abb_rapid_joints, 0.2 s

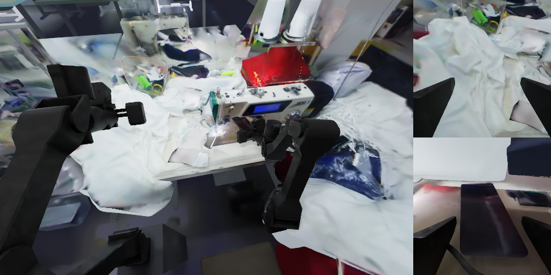R joints -16 117 32 60 -20 -9, 430 -292 14, 91 9 -39, 10 -99 0, 86. L joints -1 71 73 -44 0 0, 354 224 276, 75 -1 -66, -2 -100 0, 86. Camera -33 17 624, 58 -11 -81, -19 -98 0
T_ROB_R: MoveAbsJ [-15.8,116.8,32.2,60.1,-20.1,-9.0], vmax, fine, tool0;
T_ROB_R: g_MoveTo 86.0;
T_ROB_L: MoveAbsJ [-1.1,70.7,73.5,-44.2,-0.1,-0.1], vmax, fine, tool0;
T_ROB_L: g_MoveTo 86.0;

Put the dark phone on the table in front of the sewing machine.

T_ROB_R: MoveAbsJ [-15.8,117.4,33.0,59.4,-20.0,-9.0], vmax, fine, tool0;
T_ROB_R: g_MoveTo 84.1;
